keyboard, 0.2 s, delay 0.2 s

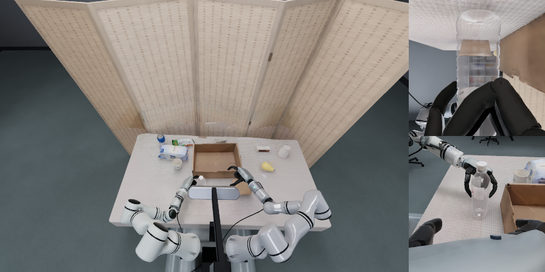R 154 1017 461, -90 44 -5, -6 0 100, 95, tips -4 80 137, -10 161 141, -18 80 87, -32 84 75, -49 86 65. L -40 1128 460, 97 25 5, -6 2 100, 55, tips 20 88 126, 42 134 145, 31 82 79, 47 86 69, 60 82 57. Camera 1229, -1 78 62, 100 1 0

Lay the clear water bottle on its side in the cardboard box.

R> z6 L> r33 s1 x46
